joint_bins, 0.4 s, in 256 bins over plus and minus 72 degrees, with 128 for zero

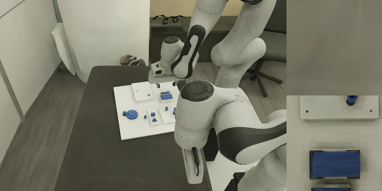R joints -75 -4 70 -171 20 169 -79, 301 -316 98, 0 -1 -100, 99 14 0, 77. L joints -1 -37 -1 -160 1 119 44, 318 245 304, -6 3 -100, -1 -100 -3, 77. Camera 469 584 919, -3 -71 -71, -100 4 0

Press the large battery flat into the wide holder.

129 128 127 128 128 128 128 249 128 128 128 128 128 128 128 253
